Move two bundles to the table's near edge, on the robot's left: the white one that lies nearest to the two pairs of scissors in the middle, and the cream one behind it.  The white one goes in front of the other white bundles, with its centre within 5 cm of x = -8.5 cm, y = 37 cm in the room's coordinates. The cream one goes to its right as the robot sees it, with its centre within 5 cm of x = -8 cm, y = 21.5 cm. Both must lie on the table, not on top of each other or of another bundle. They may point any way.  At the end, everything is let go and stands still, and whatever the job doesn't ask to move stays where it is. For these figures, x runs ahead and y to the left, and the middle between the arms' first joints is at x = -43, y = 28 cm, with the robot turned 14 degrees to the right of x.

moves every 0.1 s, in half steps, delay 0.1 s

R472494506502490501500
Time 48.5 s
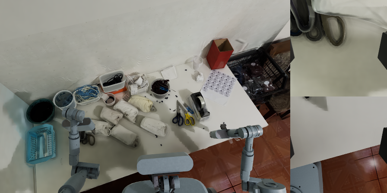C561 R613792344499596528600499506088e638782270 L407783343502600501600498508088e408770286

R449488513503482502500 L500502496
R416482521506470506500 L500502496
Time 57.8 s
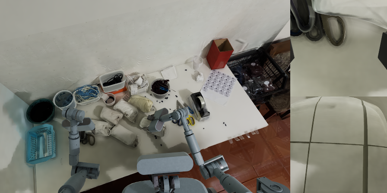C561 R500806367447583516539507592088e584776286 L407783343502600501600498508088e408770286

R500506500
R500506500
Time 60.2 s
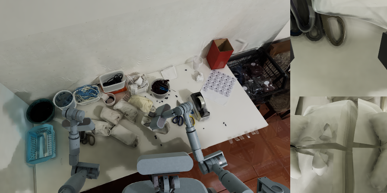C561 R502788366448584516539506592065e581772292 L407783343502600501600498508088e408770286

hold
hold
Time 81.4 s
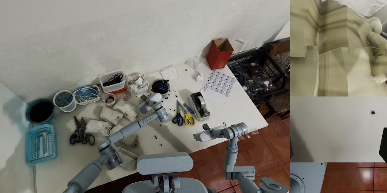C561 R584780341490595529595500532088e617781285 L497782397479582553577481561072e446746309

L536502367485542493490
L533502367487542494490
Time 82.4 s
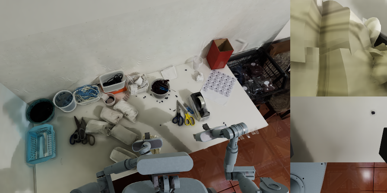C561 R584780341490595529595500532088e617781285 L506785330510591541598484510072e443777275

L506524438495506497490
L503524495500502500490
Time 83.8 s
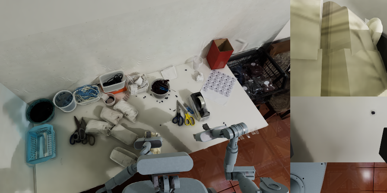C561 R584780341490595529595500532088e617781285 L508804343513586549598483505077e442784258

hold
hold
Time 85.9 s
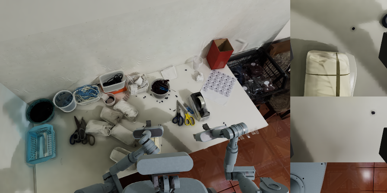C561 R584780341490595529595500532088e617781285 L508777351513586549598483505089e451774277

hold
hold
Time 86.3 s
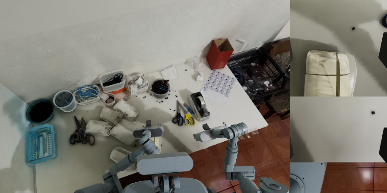C561 R584780341490595529595500532088e617781285 L508777351513586549598483505089e451774277

hold
hold
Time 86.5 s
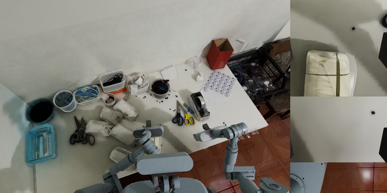C561 R584780341490595529595500532088e617781285 L508777351513586549598483505089e451774277

done
